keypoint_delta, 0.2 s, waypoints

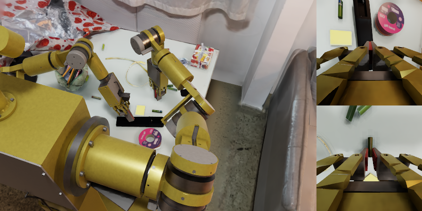R -4 1010 765, 0 100 0, 58 0 -81, 9. L -117 990 638, 40 87 -27, -13 -24 -96, 0. Camera 1032, 0 82 58, 100 0 0

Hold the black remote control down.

R500480497503500492492500506 L500500500500500500500500500
